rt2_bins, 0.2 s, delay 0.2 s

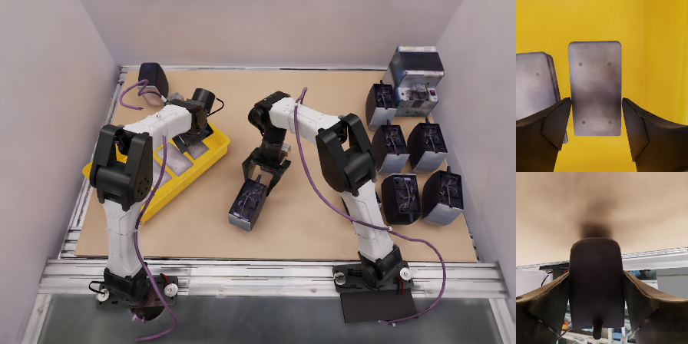R 253 -22 63, -44 23 -87, -48 -88 2, 61. L 451 182 22, 44 36 -82, 61 -79 -1, 61. Camera -117 -5 842, 47 -2 -88, -6 -100 -1

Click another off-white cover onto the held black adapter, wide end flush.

0 128 128 128 128 128 128 138 126 130 150 131 123 129 139
